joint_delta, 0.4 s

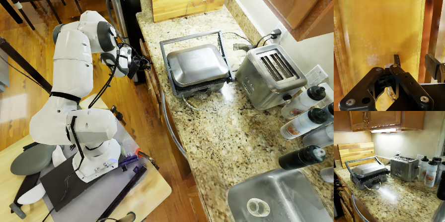R joints 53 66 -5 -91 -91 130 64, 542 380 -151, 79 -31 -53, -49 20 -85, 40. Camera 90 -339 871, 27 33 -90, 77 -64 0

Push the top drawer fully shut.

R520504518489515473512501
